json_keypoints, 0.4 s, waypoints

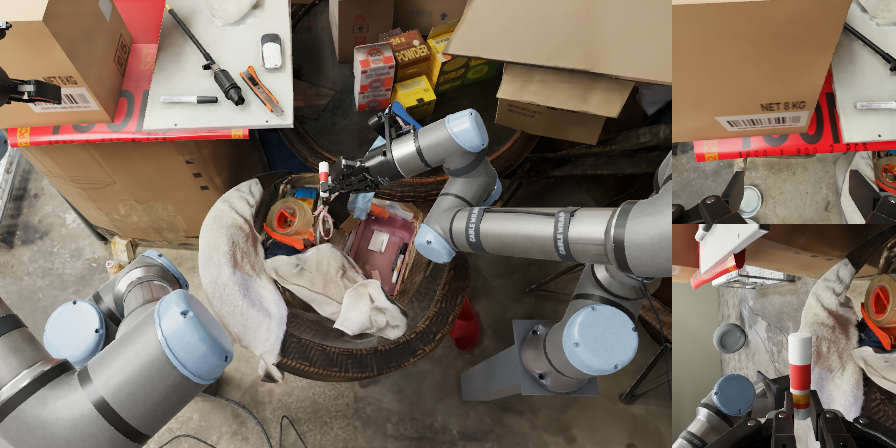R 300 18 248, -7 82 -57, 5 -57 -82, 17. L 374 536 438, 48 0 -88, -1 -100 -1, 88. Camera -170 -14 1137, 40 2 -92, 1 -100 -1
{"right": {"points": [308.7, -79.9, 316.4, 299.2, 28.8, 263.0, 301.1, 7.5, 232.3]}, "left": {"points": [316.0, 535.8, 543.6, 373.3, 482.0, 438.1, 374.3, 589.6, 438.7]}}

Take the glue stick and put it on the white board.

{"right": {"points": [308.6, -79.8, 316.5, 299.6, 24.0, 256.0, 300.6, 12.3, 239.3]}, "left": {"points": [388.7, 428.1, 484.1, 441.0, 340.9, 400.7, 448.5, 443.1, 368.0]}}
